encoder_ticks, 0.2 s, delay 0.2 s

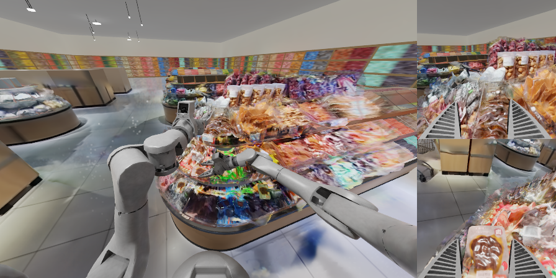R joints -16 -34 -50 -80 13 -8 46, 589 64 955, 25 79 -56, 97 -15 21, 79. L joints 42 4 16 -157 -31 77 32, 590 56 1337, 97 -23 -10, -23 -97 0, 78. Base. Camera 53 25 1551, 84 -1 -55, -1 -100 1
1867,1659,1478,1136,2200,1952,2568,79,2529,2097,2228,266,1698,2924,2407,78,0,0,2048

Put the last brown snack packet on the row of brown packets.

1873,1685,1468,1180,2191,1974,2564,80,2529,2097,2228,266,1698,2924,2407,80,0,0,2048
